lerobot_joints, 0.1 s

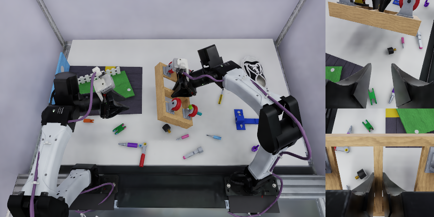R joints 26 100 79 -32 -58 -45, 309 -9 188, -8 90 -42, 100 7 -4, 12. L joints -2 54 51 -32 62 30, 226 164 259, 36 -89 -28, -92 -38 1, 35. Camera -181 12 955, 48 2 -88, 1 -100 -2
{"right_j1.pos": 26.0, "right_j2.pos": 99.7, "right_j3.pos": 78.9, "right_j4.pos": -31.7, "right_j5.pos": -58.1, "right_j6.pos": -45.1, "right_grip.pos": 14, "left_j1.pos": -1.8, "left_j2.pos": 53.5, "left_j3.pos": 51.2, "left_j4.pos": -32.1, "left_j5.pos": 61.8, "left_j6.pos": 30.5, "left_grip.pos": 41}

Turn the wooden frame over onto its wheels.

{"right_j1.pos": 24.1, "right_j2.pos": 90.0, "right_j3.pos": 65.9, "right_j4.pos": 2.8, "right_j5.pos": -69.5, "right_j6.pos": -17.7, "right_grip.pos": 0, "left_j1.pos": -6.3, "left_j2.pos": 55.7, "left_j3.pos": 45.8, "left_j4.pos": -2.5, "left_j5.pos": 69.4, "left_j6.pos": 9.5, "left_grip.pos": 41}
